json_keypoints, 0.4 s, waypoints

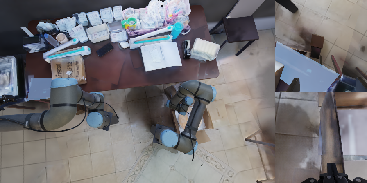R 445 -424 -378, 27 17 -95, 53 -85 0, 0. L -29 819 339, 0 -1 -100, -77 64 0, 87. Camera 81 -27 1258, 19 5 -98, 24 -97 0
{"right": {"points": [413.0, -444.0, -264.2, 439.8, -415.4, -378.1, 450.3, -432.5, -378.1]}, "left": {"points": [-29.0, 819.4, 458.5, -70.5, 853.2, 338.5, 11.9, 784.2, 338.6]}}

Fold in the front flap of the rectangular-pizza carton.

{"right": {"points": [427.3, -464.3, -268.2, 453.2, -437.1, -382.6, 463.8, -454.1, -382.5]}, "left": {"points": [-29.2, 819.3, 458.3, -70.8, 853.0, 338.2, 11.8, 784.1, 338.4]}}
